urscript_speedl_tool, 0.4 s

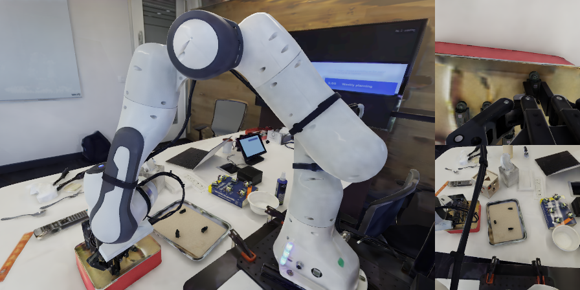R -280 592 474, 0 100 -1, -60 -1 -80, 14. Camera 664, 2 35 94, 100 -6 0

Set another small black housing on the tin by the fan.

speedl(in_tool([0.000, 0.000, -0.001, 0.00, 0.00, 0.00]), a=5)
rq_move(255)
